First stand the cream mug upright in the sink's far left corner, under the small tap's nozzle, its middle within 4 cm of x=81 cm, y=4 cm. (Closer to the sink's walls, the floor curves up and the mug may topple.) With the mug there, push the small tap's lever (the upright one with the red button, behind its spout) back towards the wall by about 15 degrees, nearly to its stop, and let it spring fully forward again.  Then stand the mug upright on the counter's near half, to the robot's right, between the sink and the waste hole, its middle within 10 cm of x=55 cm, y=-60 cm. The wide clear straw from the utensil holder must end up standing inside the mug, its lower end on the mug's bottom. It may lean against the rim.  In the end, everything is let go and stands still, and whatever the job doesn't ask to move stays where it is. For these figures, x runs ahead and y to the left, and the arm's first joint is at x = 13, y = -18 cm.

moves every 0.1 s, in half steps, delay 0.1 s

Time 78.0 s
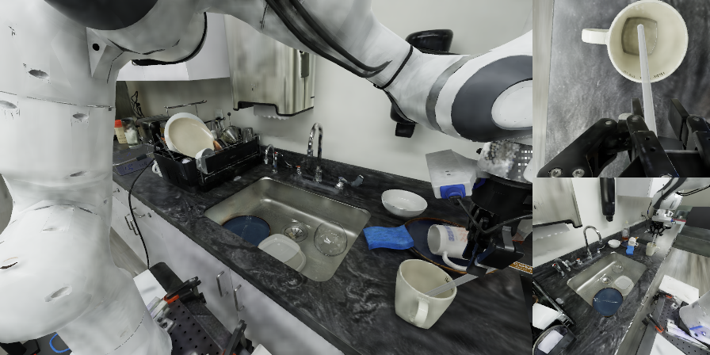C527 R589583315502600499549500587040e473483319

R508500497500500500507
R504498498
R502496500
hold
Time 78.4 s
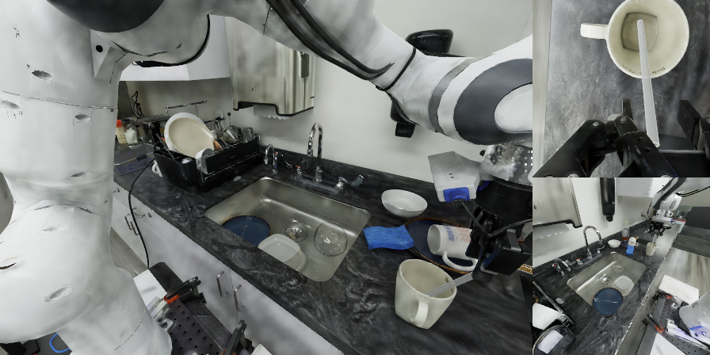C527 R591583315502600499549500587047e474483319

hold
R496500500
R496500500
R496500500
R496488500
R496476500
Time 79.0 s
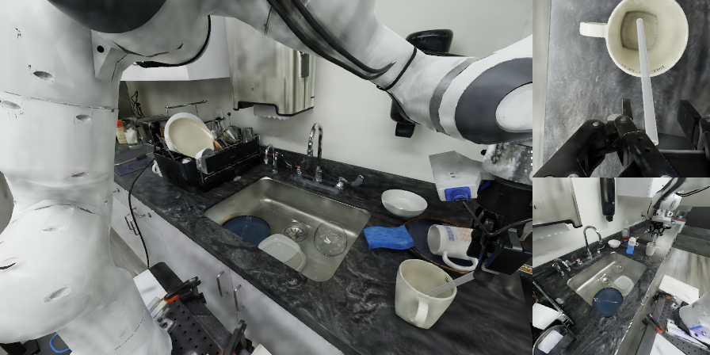C527 R591583315502600499549500587047e474484319

R498448500
R496426498
R494400497
R492384497
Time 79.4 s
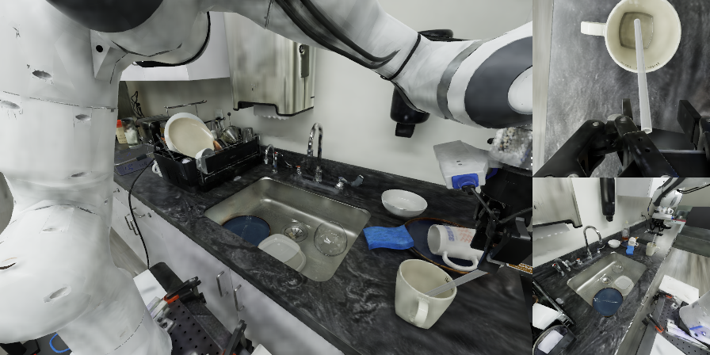C527 R592575316502600500548499588047e473483318

R490384495
R489394493
R489430491
R491462491494502501500
